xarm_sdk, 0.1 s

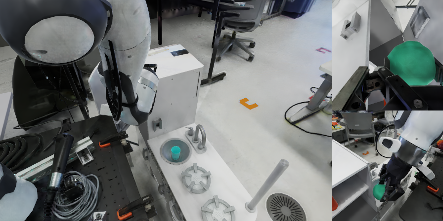R 412 316 273, 17 45 -87, -87 48 8, 58. Camera 320 -346 865, 27 67 -70, 93 -37 0
arm.set_servo_cartesian([412.2, 316.0, 272.9, 175.0, 28.6, -121.1])
arm.set_gripper_position(560)

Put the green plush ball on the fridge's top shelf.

arm.set_servo_cartesian([407.0, 335.7, 291.4, 177.4, 31.3, -117.9])
arm.set_gripper_position(176)
